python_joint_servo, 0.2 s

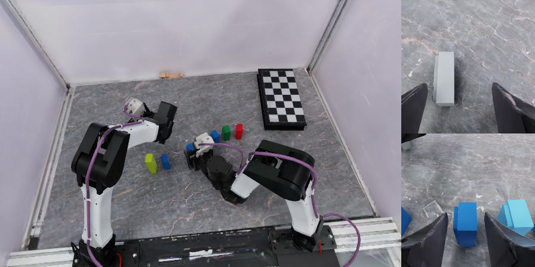R joints 53 117 35 74 24 4, 331 21 57, 87 47 -11, 47 -88 -2, 43. L joints -27 124 77 -13 -70 -63, 464 236 50, 58 76 -30, 81 -58 8, 69. Camera -100 9 843, 53 -3 -85, -9 -100 -2
right.servo_j([0.918, 2.036, 0.618, 1.300, 0.425, 0.063])
right.gripper.move(0.043)
left.servo_j([-0.469, 2.162, 1.338, -0.219, -1.225, -1.104])
left.gripper.move(0.069)

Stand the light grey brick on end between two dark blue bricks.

right.servo_j([0.979, 1.750, 0.528, 0.959, 0.477, 0.090])
right.gripper.move(0.042)
left.servo_j([-0.466, 2.221, 1.291, -0.209, -1.274, -1.116])
left.gripper.move(0.070)
